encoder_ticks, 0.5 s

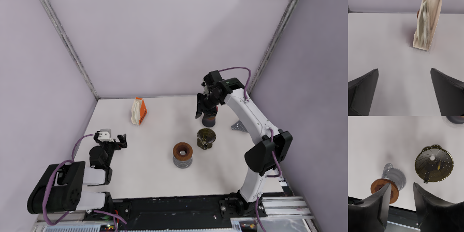R joints 20 105 113 -72 -6 22, 365 -134 236, 39 26 -88, 5 -96 -27, 37. L joints 4 81 6 73 6 -1, 340 315 113, 100 -2 -4, -2 -100 3, 86. Camera -118 1 808, 65 0 -76, -2 -100 -1
2277,3244,3337,1233,1976,2299,37,2094,2973,2115,2876,2113,2037,86

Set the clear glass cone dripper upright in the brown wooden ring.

2143,3245,3321,1294,1863,2246,37,2094,2973,2115,2876,2113,2037,86
